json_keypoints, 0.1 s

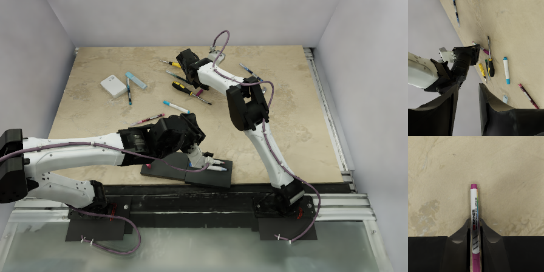R 533 -62 20, 65 -41 -65, -61 -78 -13, 9. L 229 -1 181, 63 -56 -54, -31 46 -83, 30. Camera -186 -36 830, 49 -1 -87, -1 -100 0
{"right": {"points": [454.8, -13.1, 97.2, 541.5, -50.5, 21.6, 523.6, -73.1, 17.9]}, "left": {"points": [153.1, 65.9, 245.4, 220.9, 10.3, 159.7, 236.3, -12.7, 201.5]}}

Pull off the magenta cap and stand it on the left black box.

{"right": {"points": [453.9, -13.3, 96.2, 537.8, -54.1, 20.1, 525.5, -69.7, 17.6]}, "left": {"points": [153.1, 66.0, 245.3, 220.8, 10.5, 159.4, 236.4, -12.9, 201.9]}}
